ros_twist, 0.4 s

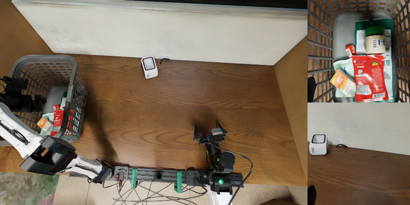R 241 -215 195, 98 18 -5, 19 -98 12, 97. L 268 558 295, 51 8 -85, 7 -100 -6, 97. Camera 26 36 908, 40 0 -92, 6 -100 2

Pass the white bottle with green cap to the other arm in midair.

right_twist: {linear: {x: 0.000, y: 0.000, z: 0.000}, angular: {x: 0.00, y: 0.00, z: 0.00}}
right_gripper: {position: 0.097}
left_twist: {linear: {x: 0.048, y: -0.014, z: -0.119}, angular: {x: -0.11, y: 0.16, z: -0.02}}
left_gripper: {position: 0.097}
